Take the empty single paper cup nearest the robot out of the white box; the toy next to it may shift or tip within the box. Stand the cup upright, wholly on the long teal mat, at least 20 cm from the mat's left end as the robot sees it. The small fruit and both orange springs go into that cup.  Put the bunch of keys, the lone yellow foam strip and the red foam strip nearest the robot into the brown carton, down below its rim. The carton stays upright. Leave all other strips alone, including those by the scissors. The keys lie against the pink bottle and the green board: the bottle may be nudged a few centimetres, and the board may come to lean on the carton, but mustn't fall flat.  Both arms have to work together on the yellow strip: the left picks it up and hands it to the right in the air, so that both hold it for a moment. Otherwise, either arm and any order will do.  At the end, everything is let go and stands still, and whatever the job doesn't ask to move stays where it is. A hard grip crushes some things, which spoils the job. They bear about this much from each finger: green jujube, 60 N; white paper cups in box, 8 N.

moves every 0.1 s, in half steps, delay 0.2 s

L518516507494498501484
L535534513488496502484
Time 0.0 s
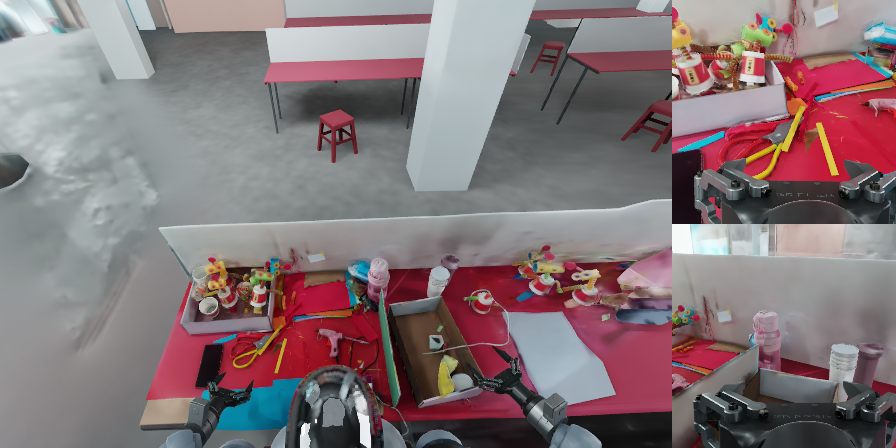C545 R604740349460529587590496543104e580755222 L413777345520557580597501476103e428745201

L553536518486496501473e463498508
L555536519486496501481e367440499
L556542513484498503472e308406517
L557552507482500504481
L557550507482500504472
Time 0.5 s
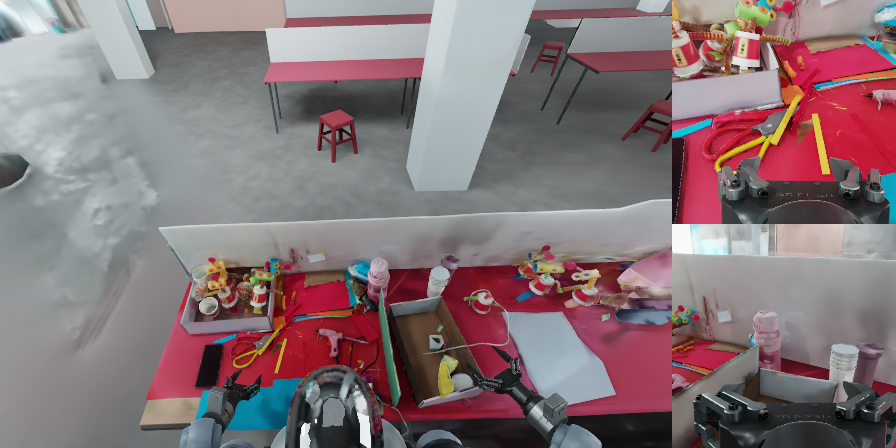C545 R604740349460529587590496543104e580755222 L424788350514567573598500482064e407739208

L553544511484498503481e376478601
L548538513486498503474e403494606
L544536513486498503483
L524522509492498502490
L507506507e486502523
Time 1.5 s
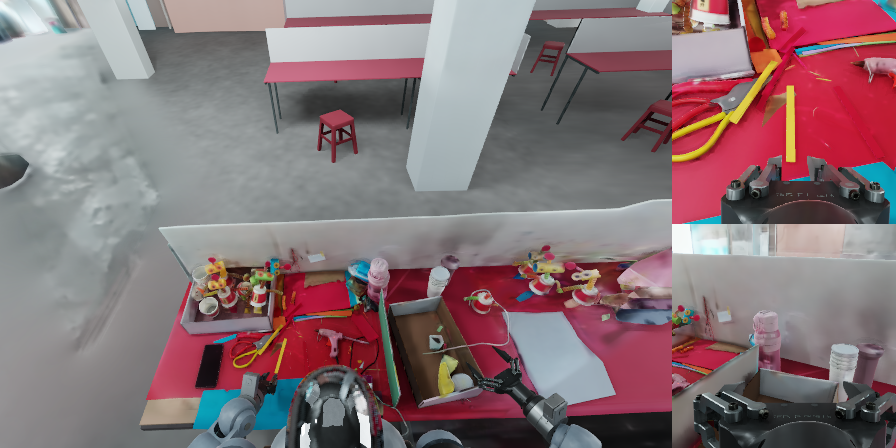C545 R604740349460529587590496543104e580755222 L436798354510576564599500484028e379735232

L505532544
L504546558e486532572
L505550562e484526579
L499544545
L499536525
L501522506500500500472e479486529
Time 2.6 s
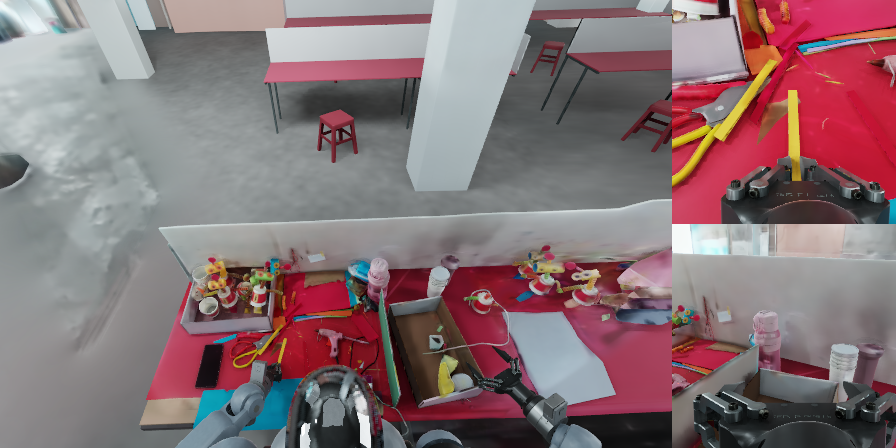C545 R604740349460529587590496543103e580755222 L438810366510576564599500484011e374738248

hold
hold
R466506511497488495493 L502472500
R433512522492478489493 L502444500
R399516533489466484485e578448492 L524410509502518500490e457442539
R383518536486460482489e602430499 L548394513502534500490e441420561
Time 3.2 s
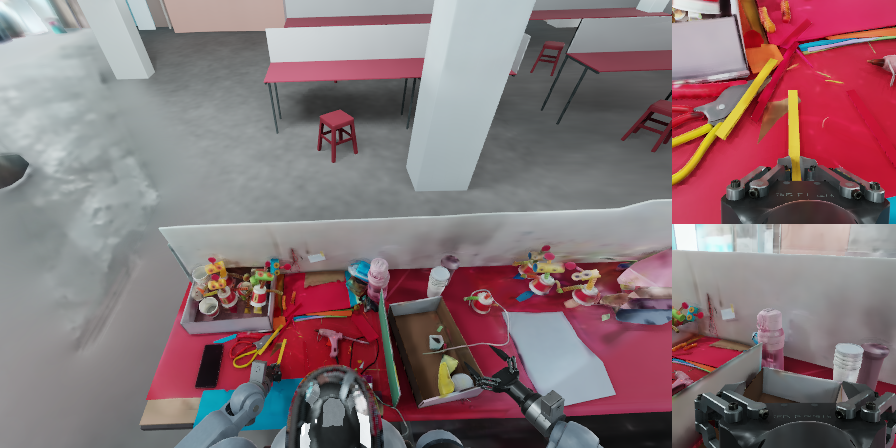C545 R598741351455533583587494549098e586752224 L437806366510577563599500485011e372734251

R373524536484458481483 L566402523504550501490
R373524538486458480489 L587424525504560499490
R373522538488458480483e619430580 L583440526502562502490e462406612
R375520538486458480488e623412601 L574444530503560504490e475410615
R377524536484456481483 L578442531502562502490
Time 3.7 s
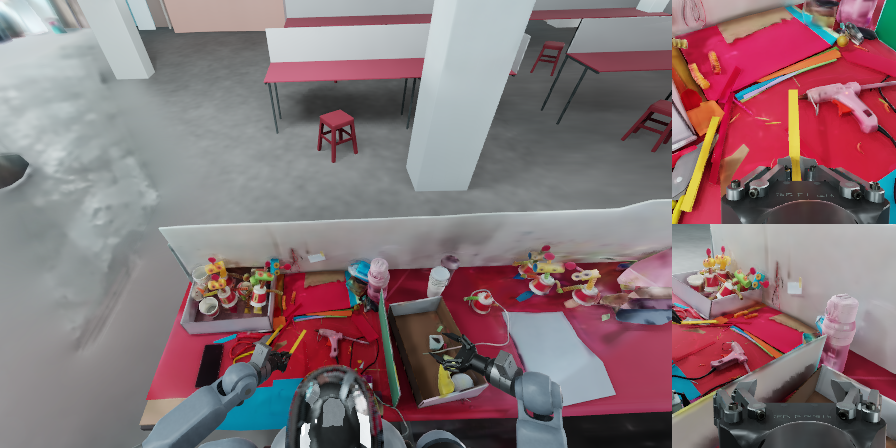C545 R565746362436552556560489579074e613734239 L458785369539577550580498440011e363717270

R379522539486458480488 L582438532504568501490e505434622
R384522540486460480483 L587436535505572503490e516448629
R385524538486460480488e542406695 L591432536502576502490e533468638
R394526542485460479484e479522704 L584434540504570501490
R377522548485456477489e438572731 L576444541504560501490
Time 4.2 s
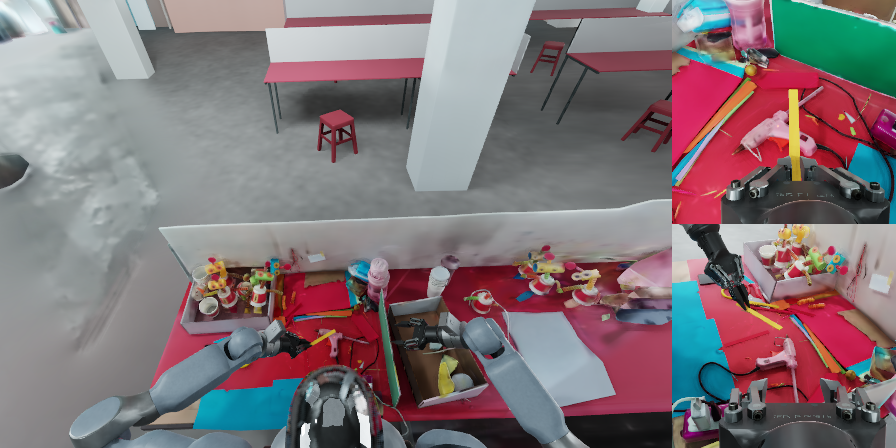C545 R539751369430565528531492595052e630717270 L478774371560576523538498408011e364706295

R370514551487454476488e424556734 L568456531502550502490
R374506551489456478492e419522721 L559460529502544500490
R418498537495470485495e444498646 L529478521500522500490
R471492520501490494500 L507492513e510482518
R506500507 L496500503e498486502
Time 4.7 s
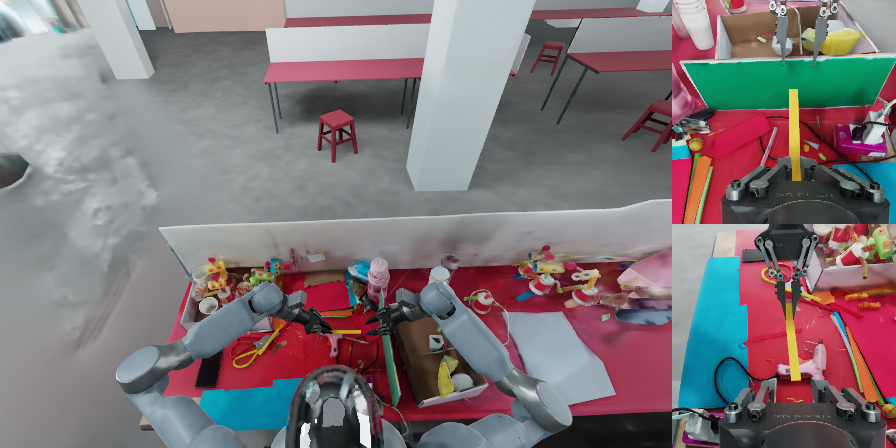C545 R516755376435576502503499600036e623722303 L493763378565576498497500400011e375702319

hold
hold
hold
R484524499
R467546499
R458554494
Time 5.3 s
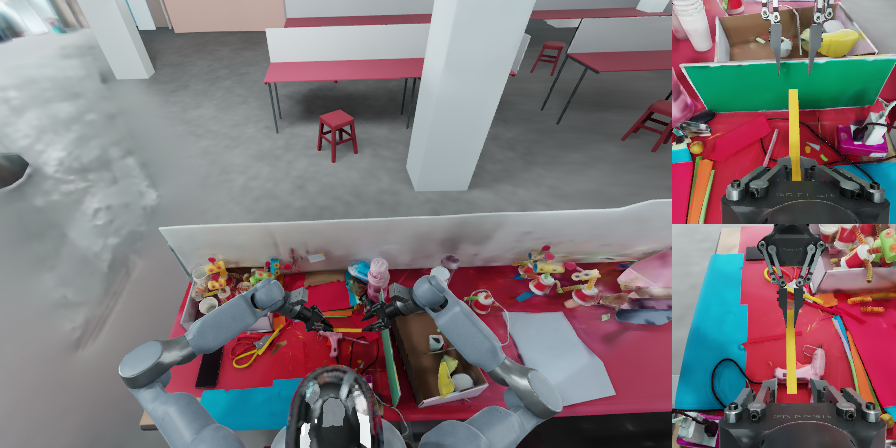C545 R516756378436576504504498600036e620722309 L493763378564576498498499400011e376700321

R463548497e490504512
R479528498498500500464e500488508
R496510499498500500464
R501498504500502500475
R500500500500500500490
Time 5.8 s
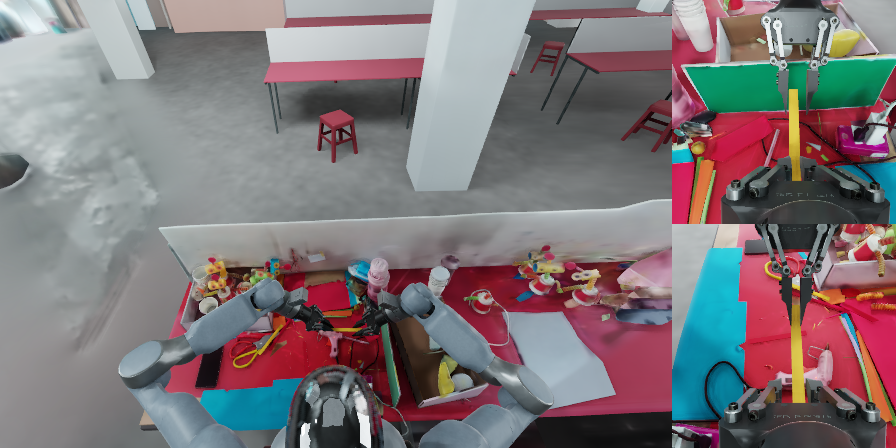C545 R509765377436576503503499600011e618724311 L493763378565576498497500400011e376700321

R500500500500500500490
R500500500500500500490
L498502500500500502520
L498502500500500502520
R533500501 L474480501500498500517
R566500501 L451454502500498498506
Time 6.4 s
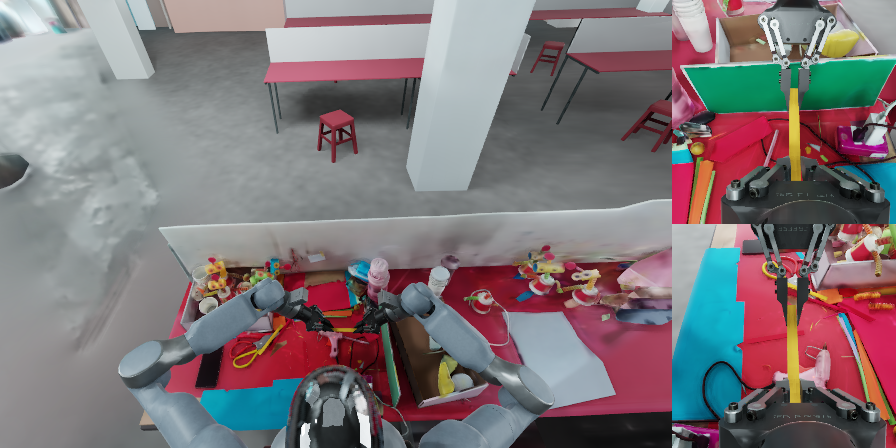C545 R509765377436576503504499600011e619722310 L492763378564577498498500400024e374699318

R603498522499504496490e539452463 L413464512500488500508e457468441
R616494537499506494490e533448473 L393486516500478500507e452476426
R628492555500508492490 L375510516498472502511
R627494560500508492490 L377512515498472502508
R627494564500508490490 L377514515498472502512
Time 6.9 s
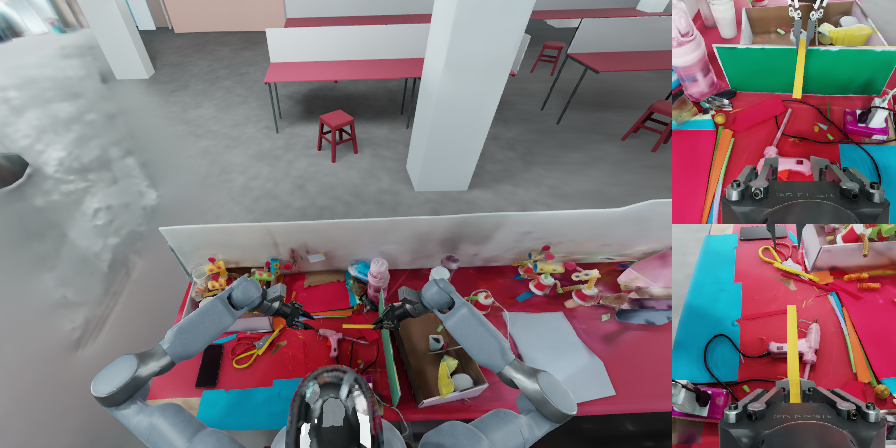C545 R532764382438578503505499600011e625715305 L469758382563577507512499401038e367695306

R627494564498508490490 L375518516498472500509
R627492564498510492490 L373518520498472500512
R629492563498510492490e500470518 L371518520498470502508
R625508560500508492490e495474524 L371516520498470502512
R623524560500508492490 L371518518498470500509
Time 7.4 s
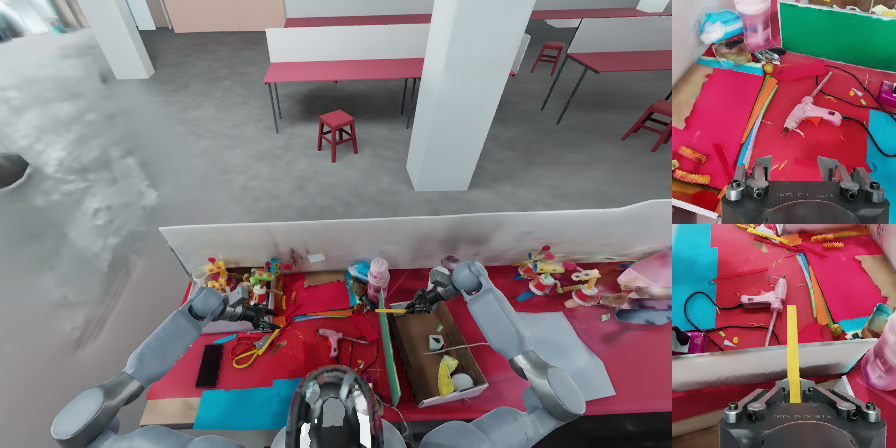C545 R567762398445584506510499599011e626710307 L434762387557579524540499408056e359693286

R588572541499508494490 L371518520498470500513
R554610526497506496490 L370518521498470502509e494506462
R524638505 L370516521498470502512e496508470
R508640500 L367516519498470500508
R504622497 L368520523498470500511
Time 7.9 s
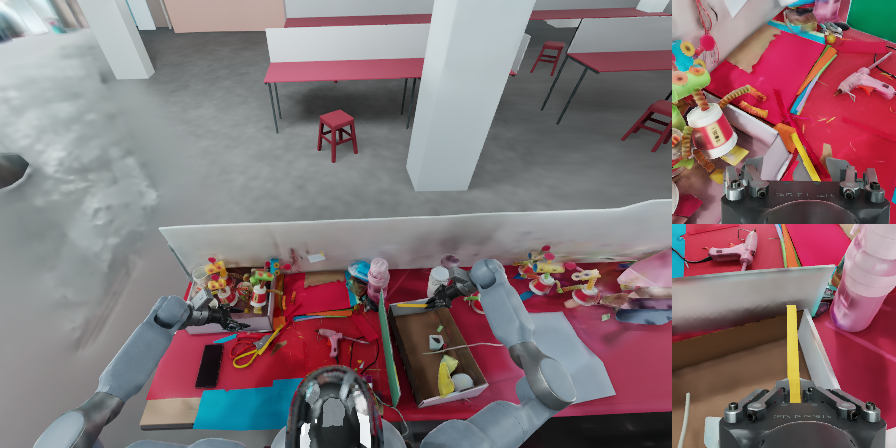C545 R582781406449586508514498599011e623711311 L404766392548580536560499420071e358693278

R502606498 L370520531498470502507
R502578500e488516511 L374526542498468502508
R504560497e491508508 L380532551498468500505
R504530499500500500519 L394538559498470500505
R500510502500500500519 L401538563498472502500
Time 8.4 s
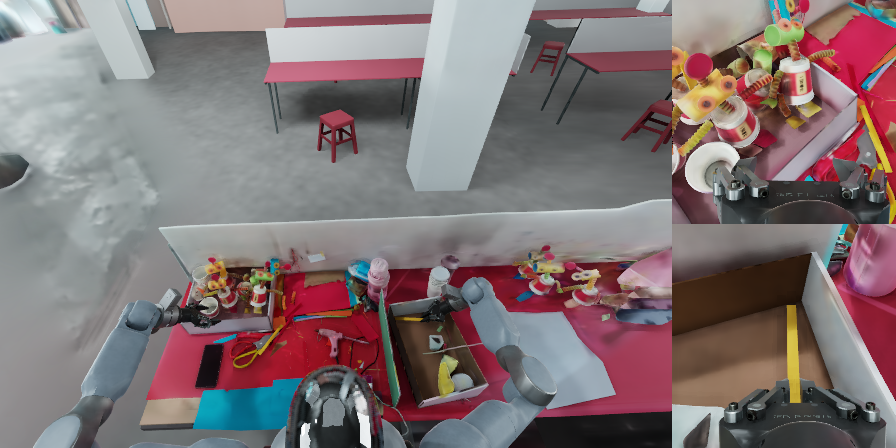C545 R583805406449586508514499599012e619718313 L370773403535581547581500441085e358695280

R498504500500500500515 L426534556498478502500
R498502500500500500505 L442528547498482500500e514530546
L470516525500490498500e509522523
L493506507
hold
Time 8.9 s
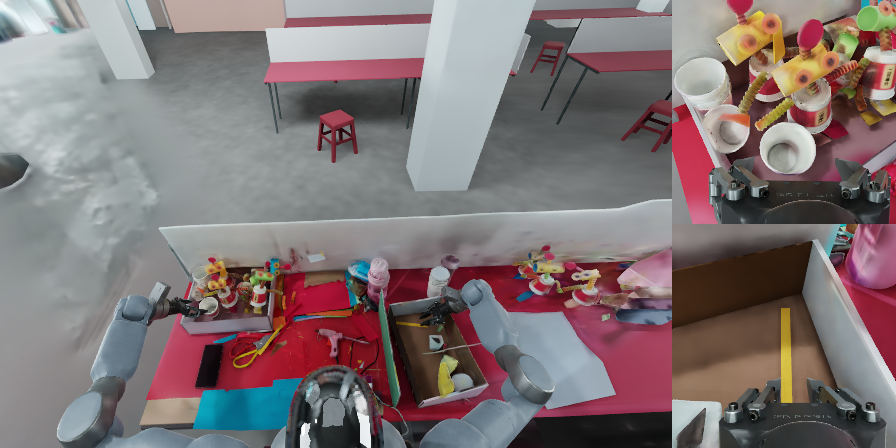C545 R583806406449586508514499599028e619718314 L355779413526582551589500454087e360699289

L504498501
L504498501
L502498502
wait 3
R500466500
R500432500
R500392502
R496372503
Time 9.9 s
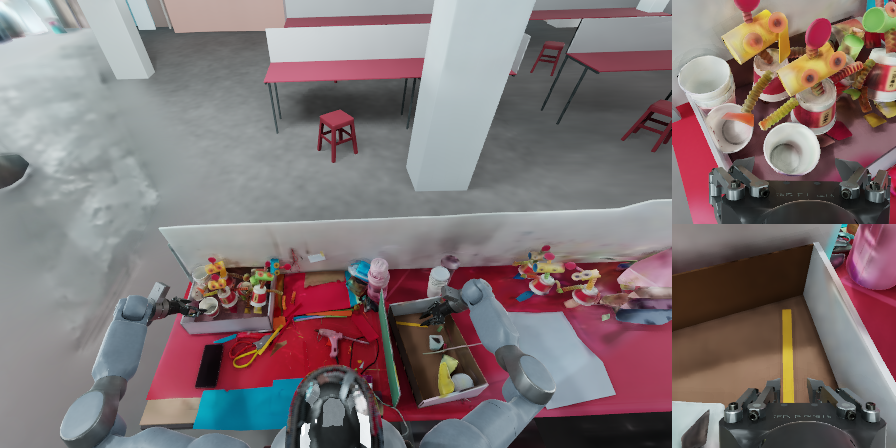C545 R583800405449586507514500599028e620716313 L355779413527582551589500454087e361700290

R495362503
R493360504
R463378489502510502500
R434396475504518501500
R398444452502520502500
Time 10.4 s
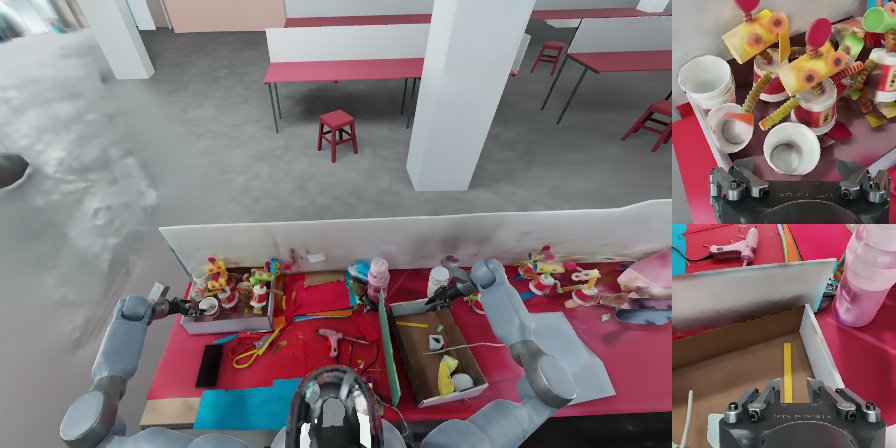C545 R581769406449586510519500598028e625707308 L355779413527582551589500454087e361700290

R376480444502524502500e527484443
R370504433500526500500e520492451
R371506431500524498500
R371506431500524500500
R376506432500534498500e495312513
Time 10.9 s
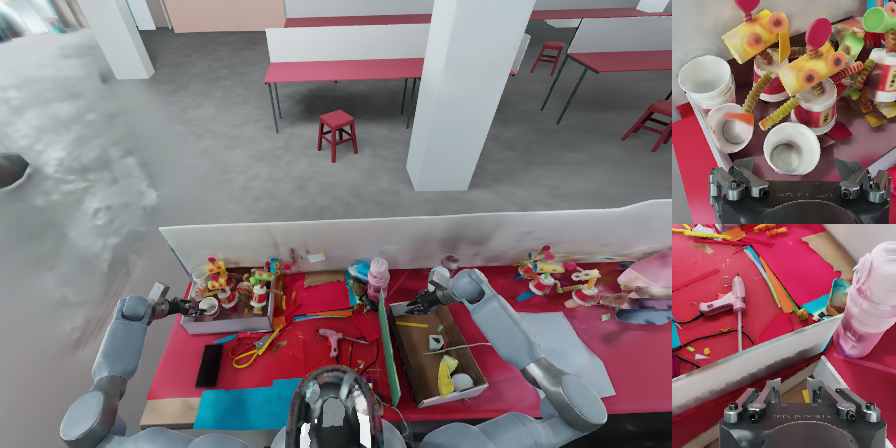C545 R553763394451585522540499592028e630698299 L355779413527582551589500454087e361700290

R367518417500544498500e481336526
R359528402497552496500e472374544
R363544391494554493500e458412572
R364556387492554491500e438442605
R364568385492552491500e411468641
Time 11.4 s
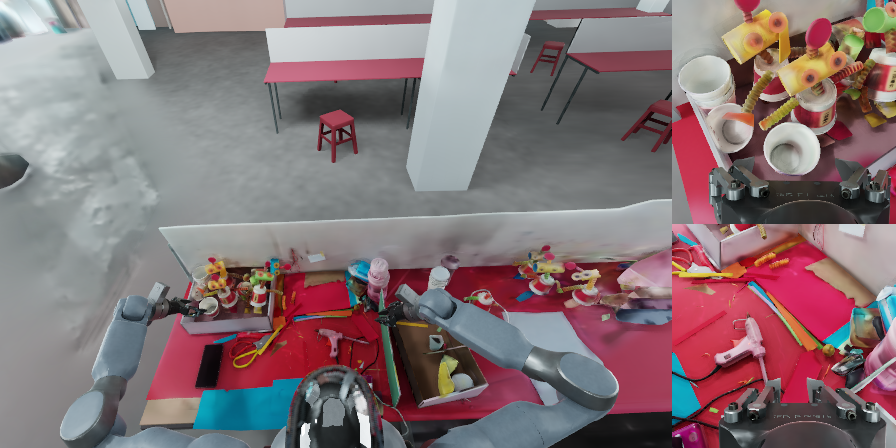C545 R526762387454581535559498580028e626680308 L355779413527582551589500454087e361700290

R364578385492550491500e381496667
R370590386490546492500e353534679
R372590394491542496500e331572672
R377582409494534499500e322598639
R385570430496528501500
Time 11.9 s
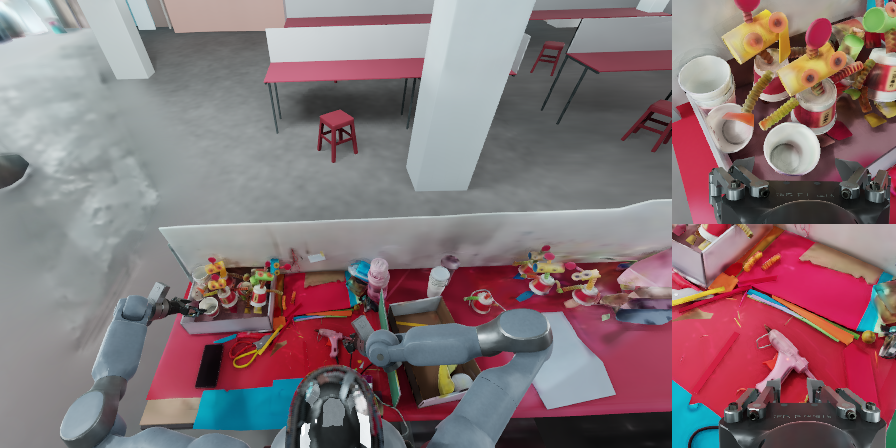C545 R493779367474583548587498550028e598683338 L355779413527582551589500454087e361700290

R398564452498528500500
R401560455498528502500
R421550465500524502500
R437538474500518500500
R469520490500510500500e442512504
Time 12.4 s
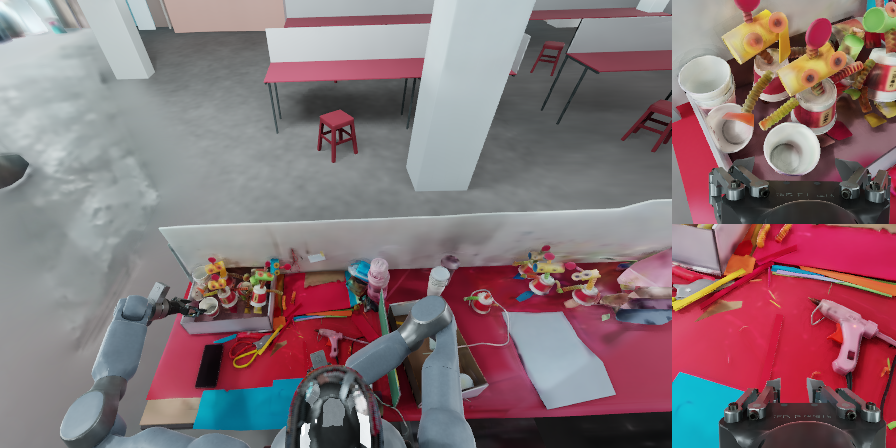C545 R471793355484584552595499530028e565701355 L355779413527582551589500454087e361700290

R487506499e478492502
R501500506
hold
hold
hold
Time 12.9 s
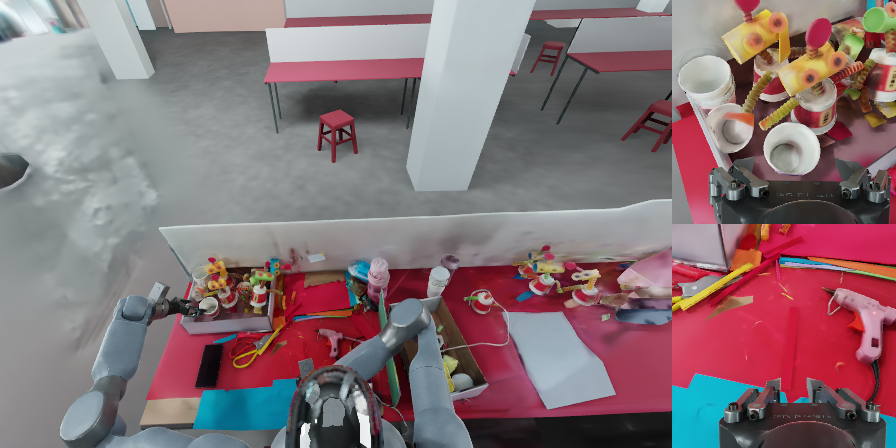C545 R467795354486584553596500526028e554706356 L355779413527582551589500454087e361700290

R496514519
R491526537500502500500
R487540558500506500500
R483550567500506500500
R486550562
R490546551500504498500
R494536532
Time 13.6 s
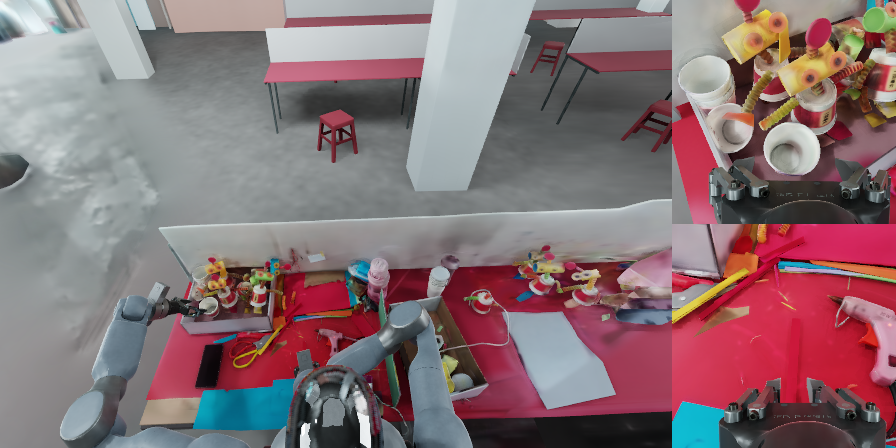C545 R463804366487584553597500524028e553708355 L355779413527582551589500454087e361700290

R497530517
R499518504500500500471e505524493
R500508500500500500471e507522494
R500500500500500500481
R500500500
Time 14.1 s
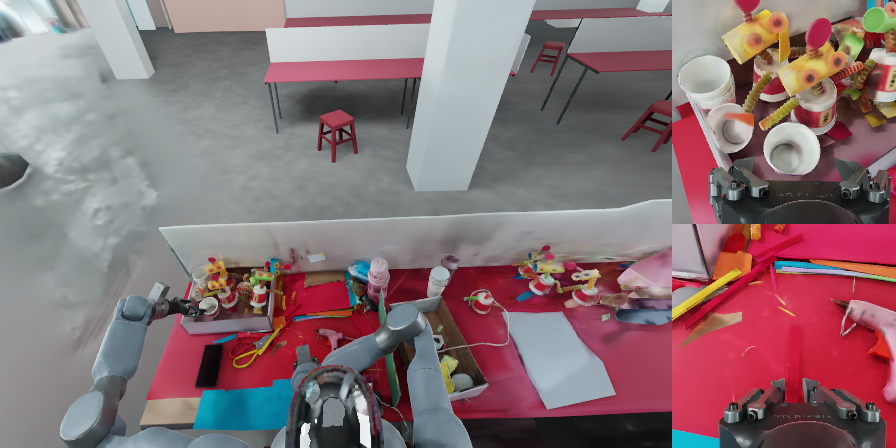C545 R462809371487583554597500523001e552711354 L355779413527582551589500454087e361700290

hold
hold
R498478500
R498458498
R498440500
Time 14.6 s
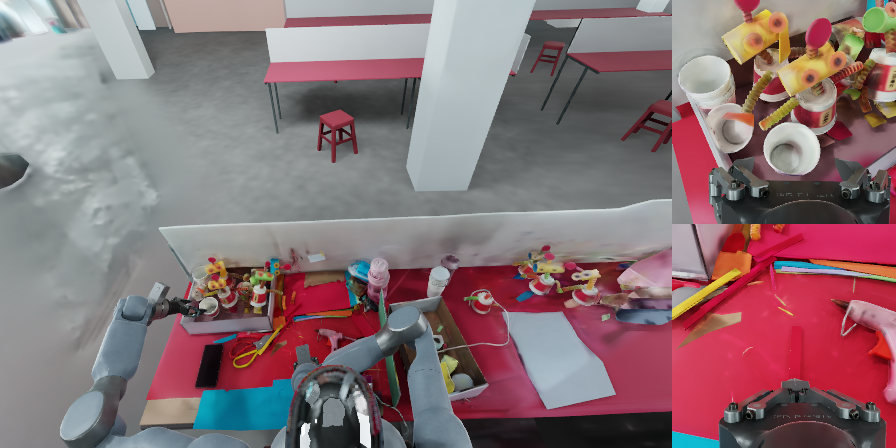C545 R463808371488584553597499523000e553712354 L355779413527582551589500454087e361700290

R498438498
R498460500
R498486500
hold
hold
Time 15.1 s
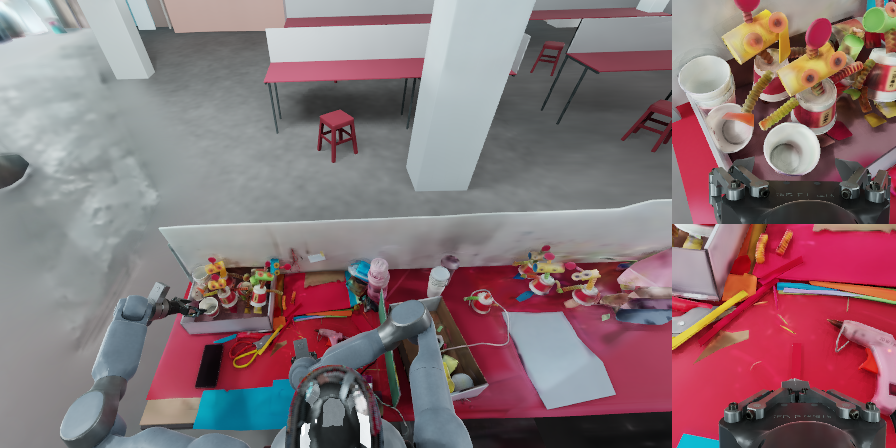C545 R462798371488583554597500523000e554708355 L355779413527582551589500454087e361700290

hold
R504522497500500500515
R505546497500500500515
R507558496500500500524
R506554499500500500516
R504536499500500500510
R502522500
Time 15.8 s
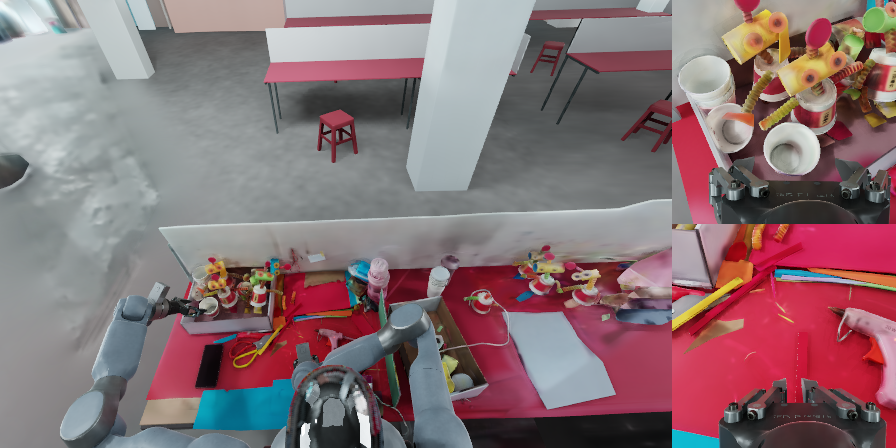C545 R463807371487583554597500523023e554711354 L355779413527582551589500454087e361700290

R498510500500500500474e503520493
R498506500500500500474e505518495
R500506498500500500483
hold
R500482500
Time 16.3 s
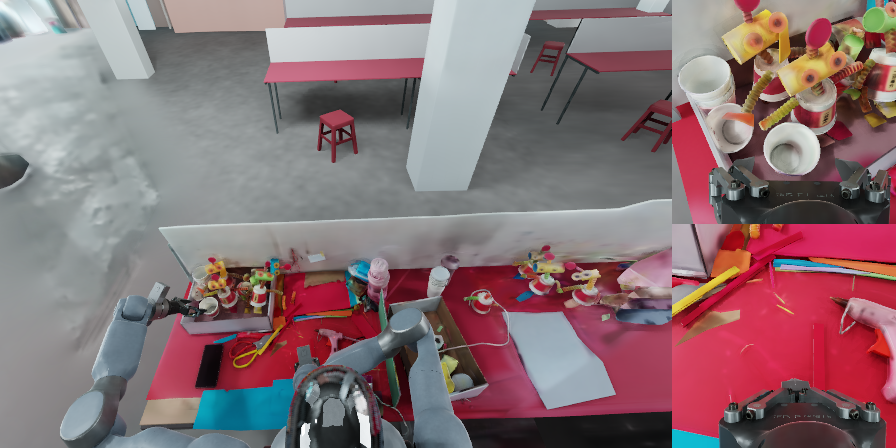C545 R463810371487583554597500523000e555714353 L355779413527582551589500454087e361700290

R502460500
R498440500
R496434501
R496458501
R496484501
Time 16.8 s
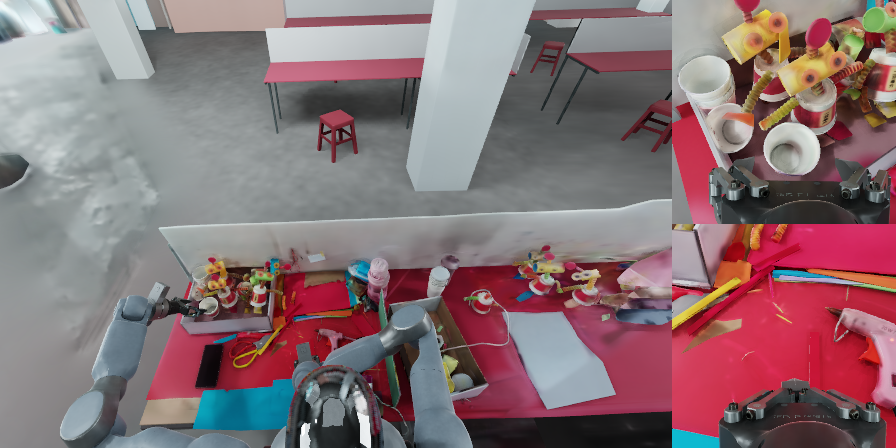C545 R464801370488584554597499523000e556711354 L355779413527582551589500454087e361700290

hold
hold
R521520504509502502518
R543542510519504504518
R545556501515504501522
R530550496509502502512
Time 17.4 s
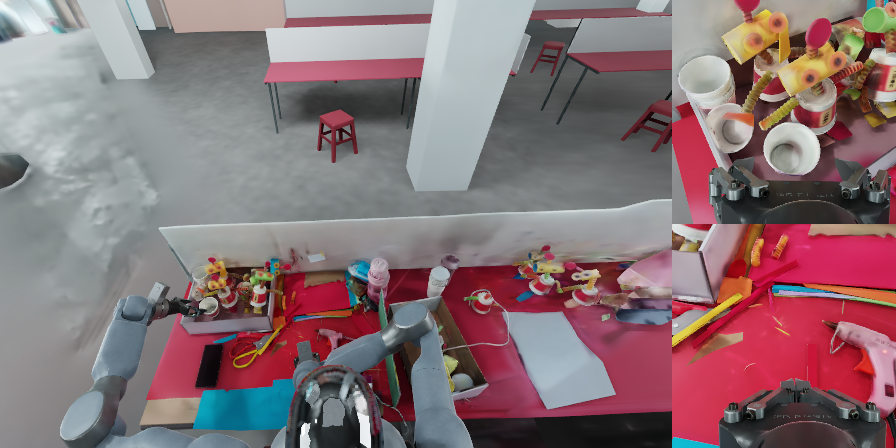C545 R467802373487579560598500521013e557711354 L355779413527582551589500454087e361700290

R511532502505500503506
R508526500
R498510502
R500506500e501514496
R502506500e503512495
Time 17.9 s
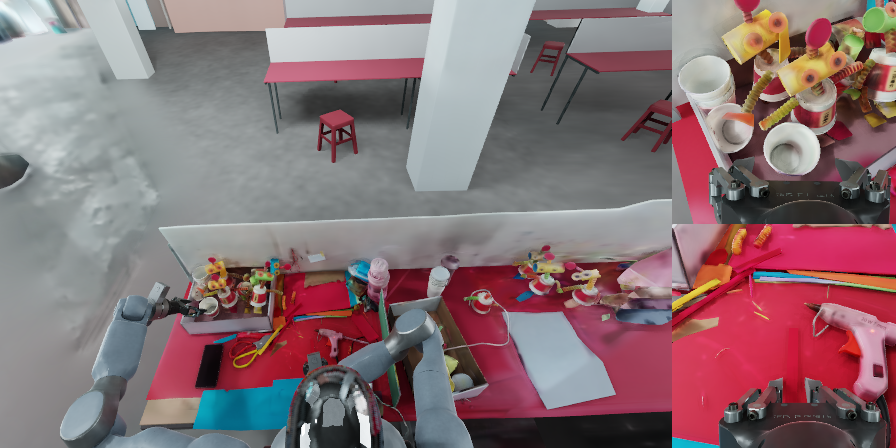C545 R470809373486576564598500521024e559715353 L355779413527582551589500454087e361700290

R502506498
R502504498
R502504498
R502506498
R502504498
R502504498
R502504498
R502504498
R502504498
R502504498
R502504498500500498476
R502504498500500498476
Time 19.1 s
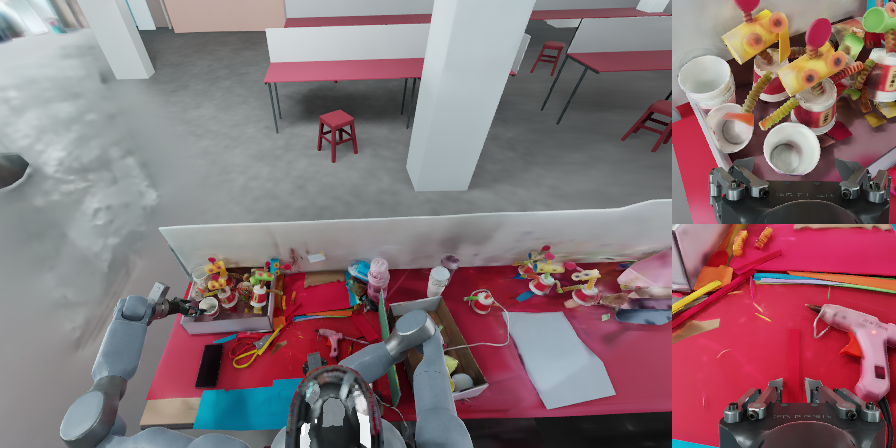C545 R470809373486576564598500521024e560716352 L355779413527582551589500454087e361700290

R500504498500500500484
R500504498500500500490
R502482498500500500490
R502460498500500500490
R498436500
